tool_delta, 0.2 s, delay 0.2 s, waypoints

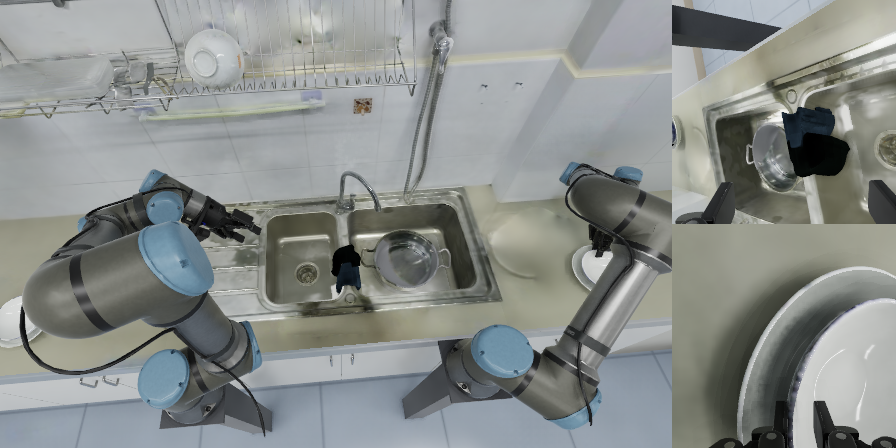R 934 1213 629, 4 88 -47, 5 -47 -88, 20. L -261 957 555, 69 71 -12, -70 71 12, 88. Camera 1266, -1 85 53, 100 1 0

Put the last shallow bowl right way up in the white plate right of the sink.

R501509426500500500542 L500500500500500500500
